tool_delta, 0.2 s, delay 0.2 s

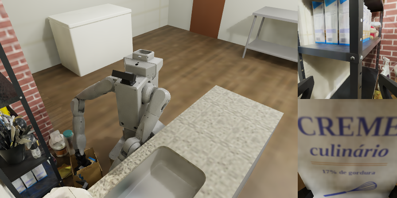R -575 1627 1105, 7 100 7, -89 3 46, 65. L -548 1410 783, -94 -21 27, 27 1 96, 89. Base. Camera 1402, 0 61 80, 100 0 0

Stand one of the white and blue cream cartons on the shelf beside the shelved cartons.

R491497420500499502485 L500500500 B500500500
